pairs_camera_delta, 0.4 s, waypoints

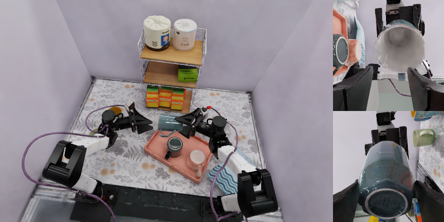R 54 58 836, -86 -39 32, 1 63 78, 76. L -80 64 852, 97 -19 16, 3 -56 -83, 51. Camera 968, 3 -56 -83

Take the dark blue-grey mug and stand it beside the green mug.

R: position x=-1 y=-8 z=-16 rotation rx=+4.0 ry=-2.7 rz=-0.7 grip=-17 | L: position x=+2 y=-4 z=+3 rotation rx=-1.3 ry=-0.7 rz=-1.1 grip=+1
